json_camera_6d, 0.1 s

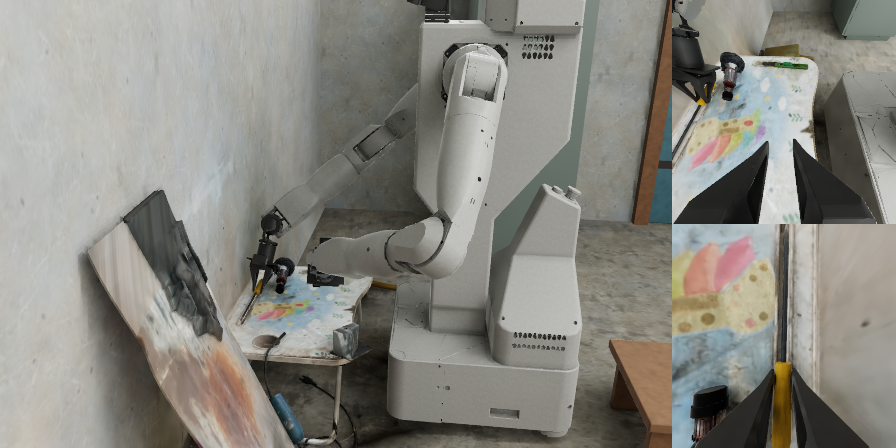R -248 206 2110, -21 97 -12, -98 -20 7, 21. L -25 161 1920, 4 30 95, 100 2 -5, 29. Camera 935, 0 -94 -34
{"right": {"position": [-0.248, 0.206, 2.110], "rotation": [-0.042, -0.132, -0.990, -0.978, -0.199, 0.068], "gripper": 0.021}, "left": {"position": [-0.025, 0.161, 1.920], "rotation": [0.036, -0.952, 0.304, 0.999, 0.022, -0.050], "gripper": 0.029}}

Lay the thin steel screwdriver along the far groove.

{"right": {"position": [-0.249, 0.207, 2.111], "rotation": [-0.040, -0.128, -0.991, -0.977, -0.204, 0.066], "gripper": 0.037}, "left": {"position": [-0.024, 0.161, 1.920], "rotation": [0.036, -0.952, 0.303, 0.998, 0.021, -0.051], "gripper": 0.030}}
